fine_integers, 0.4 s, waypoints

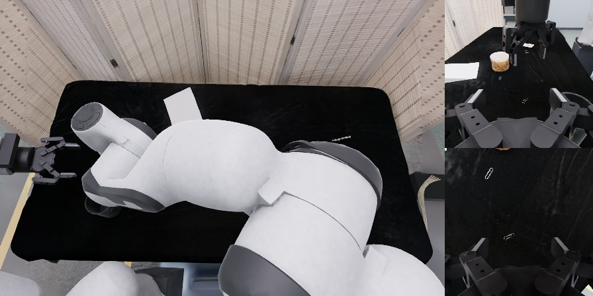R 380 266 131, 2 -2 -100, -83 -56 0, 85. L 382 459 178, 14 -93 -35, -99 -15 0, 85. Camera 133 -9 861, 41 2 -91, 4 -100 -1
37963,26553,13089,27642,-14647,392,8479,38165,45950,17825,15980,-13718,11140,8486

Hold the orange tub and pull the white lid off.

48159,17645,10447,25471,-18428,-35,8498,44587,30844,13375,17332,-12579,12049,8500
